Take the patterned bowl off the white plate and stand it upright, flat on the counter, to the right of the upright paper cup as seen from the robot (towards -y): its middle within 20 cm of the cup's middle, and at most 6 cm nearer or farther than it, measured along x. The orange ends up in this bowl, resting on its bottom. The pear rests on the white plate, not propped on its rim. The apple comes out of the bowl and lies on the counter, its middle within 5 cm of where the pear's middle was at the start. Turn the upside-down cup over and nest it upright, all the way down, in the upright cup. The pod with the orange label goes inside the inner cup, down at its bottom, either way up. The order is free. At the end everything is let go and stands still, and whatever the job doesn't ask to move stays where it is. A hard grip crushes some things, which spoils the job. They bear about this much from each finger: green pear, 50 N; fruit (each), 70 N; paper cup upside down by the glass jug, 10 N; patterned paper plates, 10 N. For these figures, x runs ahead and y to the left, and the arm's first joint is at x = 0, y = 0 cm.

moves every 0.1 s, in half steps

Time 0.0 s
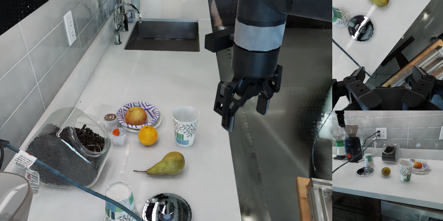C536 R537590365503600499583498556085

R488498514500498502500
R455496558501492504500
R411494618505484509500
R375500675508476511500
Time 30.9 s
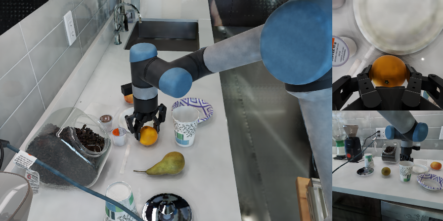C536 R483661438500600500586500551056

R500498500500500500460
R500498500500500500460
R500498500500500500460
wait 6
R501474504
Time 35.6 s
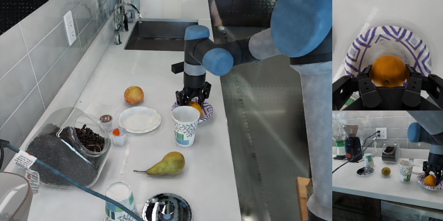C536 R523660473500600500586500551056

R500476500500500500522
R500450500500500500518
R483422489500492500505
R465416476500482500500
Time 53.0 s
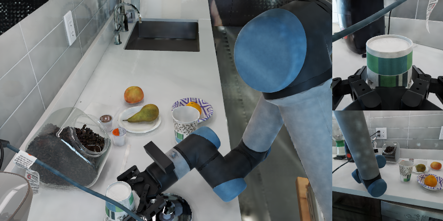C536 R468653360422529445442499582076

R500506500
R500508500
R500508500
R500508500
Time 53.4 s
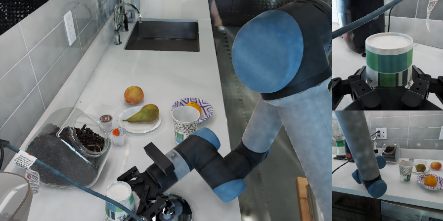C536 R468654360422529445442499582076

R500508500
R500508500
R500508500
R500508500
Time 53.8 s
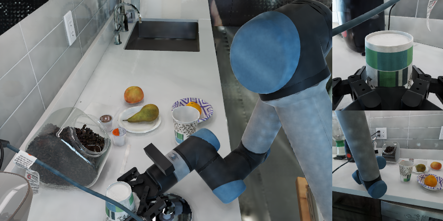C536 R468655360422529445442499582076

R500508500
R500510500
R500510500
R500512500
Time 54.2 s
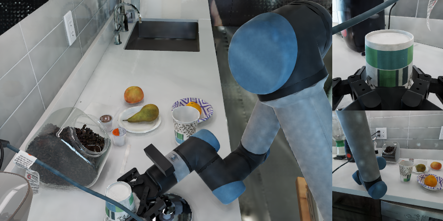C536 R468655360422528445442499582076

R500500500500500500500
hold
hold
R500506500
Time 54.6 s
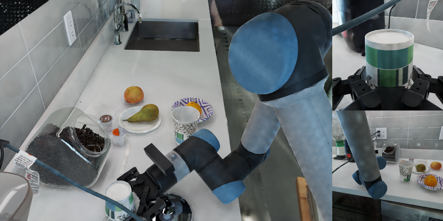C536 R468655360422528445442499582076

R500504500
hold
hold
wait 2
R495486521
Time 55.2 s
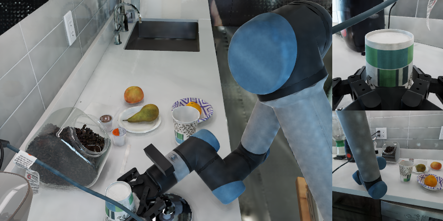C536 R468655360422529445442499582076

R491470545
R500460553
R514460543500496502500
R528464529
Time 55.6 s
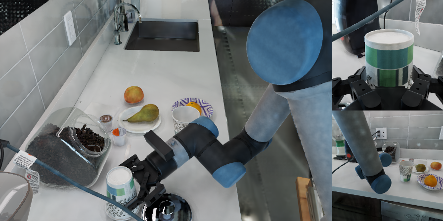C536 R469650368422529444441500581076

R533466523499494504500
R533470519
R531472519499496504500
R532474517500496502500
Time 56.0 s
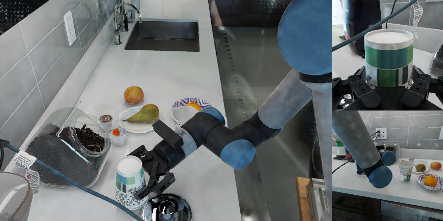C536 R475645372424527442439500579076

R532474515
R532474517500496502500
R530474517499496504500
R531472519499496504500
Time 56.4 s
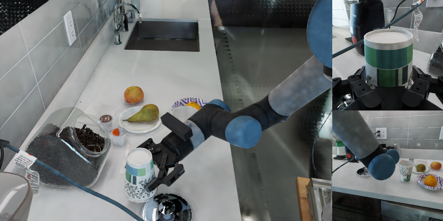C536 R480641374425526439437501578076

R531472519499496504500
R533470521
R535470522500494502500
R539466522500494502500
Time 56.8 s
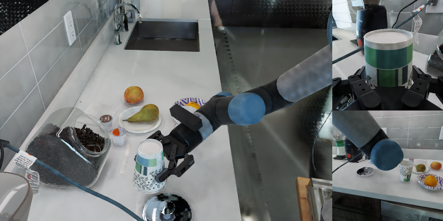C536 R487636377427524437435501576076

R543464525500494502500
R550460530499494504500
R556458533499494504500
R567448539499490504500
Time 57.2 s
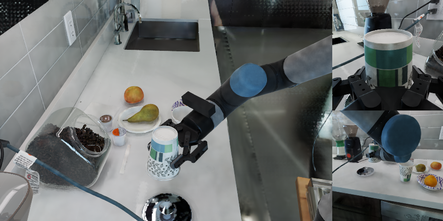C536 R494631382429522434432501573076

R575442540499490504500
R552458530468502473500
R522482514439518440500
R500498502416526414500
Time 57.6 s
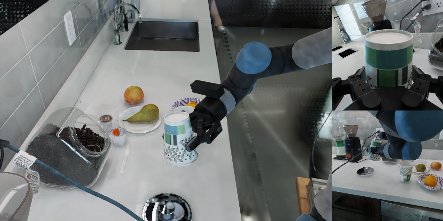C536 R504624387431521430438534571076

R500498502416526414500
R500498502414526414500
R500498502414526414500
R498498502414526414500
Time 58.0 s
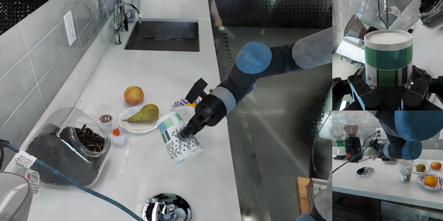C536 R504623387431521430483589543076

R500500500416526414500
R500500500414526414500
R500500500414526414500
R498498502414526414500
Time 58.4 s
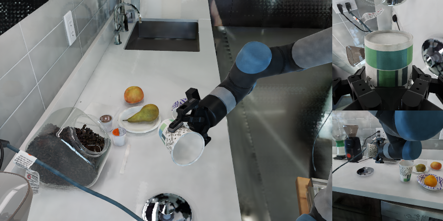C536 R504623386431521430538592490076

R498500502416526414500
R500500502416526414500
R500500500414526414500
R500500500414528414500
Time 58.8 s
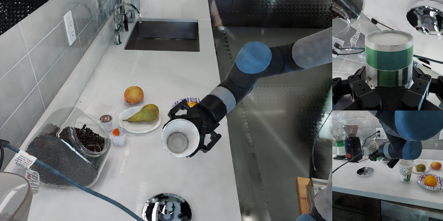C536 R504624387431521430571541443076

R498500500414526414500
R498500502446518445500
R500498502477506476500
hold
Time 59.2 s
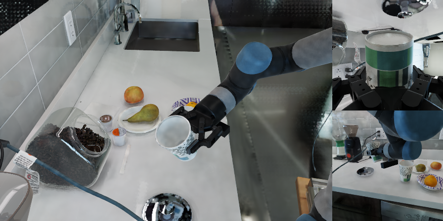C536 R504624387431521430571499430076

hold
hold
hold
R498508500493502507500
R498518500486502514500
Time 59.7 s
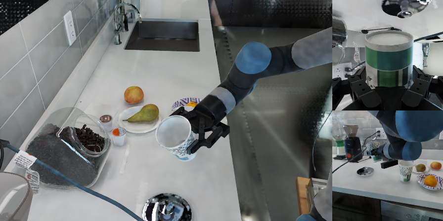C536 R504624386431518430571499430076

R498524502480502521500
R500524502480500521500
R500528502488500514500
R500532502495500505500
